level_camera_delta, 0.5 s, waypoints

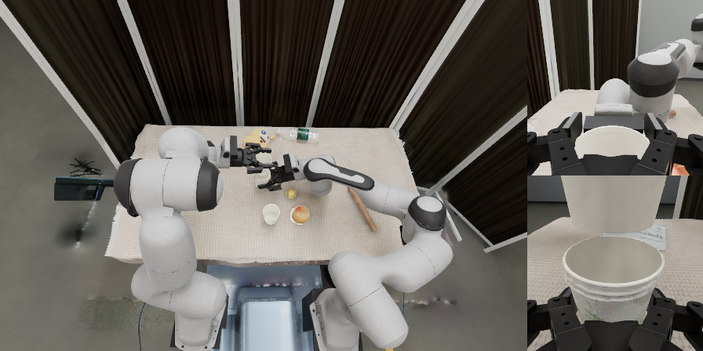R 11 1060 620, -95 31 -10, -10 1 99, 61. L 45 898 626, 99 12 8, 9 -2 -100, 62. Camera 1134, 2 86 52, 100 -3 0

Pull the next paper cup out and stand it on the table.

R488500504500500500500 L483500459501501501499
